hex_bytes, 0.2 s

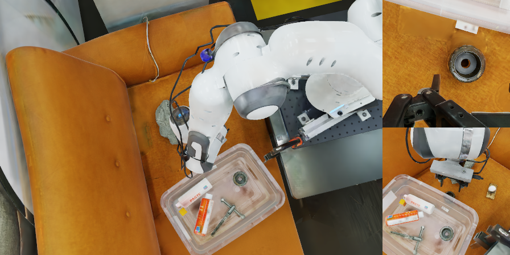R 38 1412 200, 19 96 -19, -70 0 -71, 80. Camera 1499, 0 98 21, 100 0 0

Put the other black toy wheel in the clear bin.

8097FA904800800800153
